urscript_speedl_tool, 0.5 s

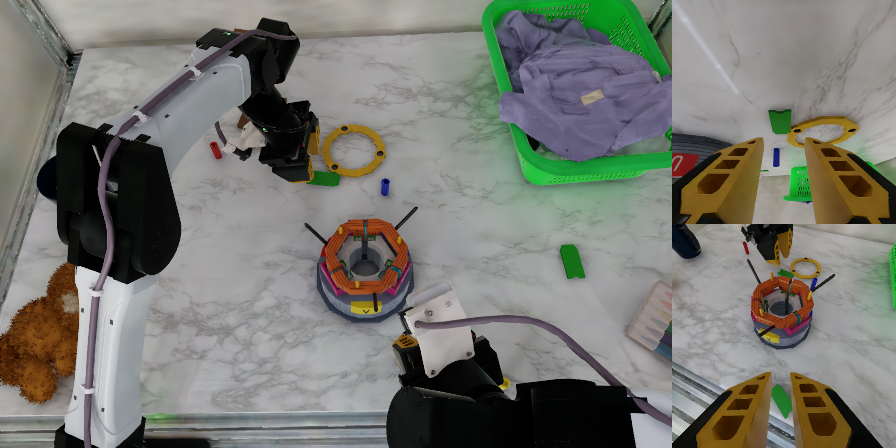R 68 568 139, -30 67 68, 91 -1 42, 16. L -71 655 445, 35 94 -2, 16 -4 99, 38. Camera 696, -4 89 45, 100 5 0

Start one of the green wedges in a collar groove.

speedl(in_tool([0.000, 0.000, 0.000, 0.00, 0.00, 0.00]), a=5) # right
rq_move(211) # right
speedl(in_tool([0.003, 0.001, -0.001, 0.00, 0.02, 0.00]), a=5) # left
rq_move(153) # left
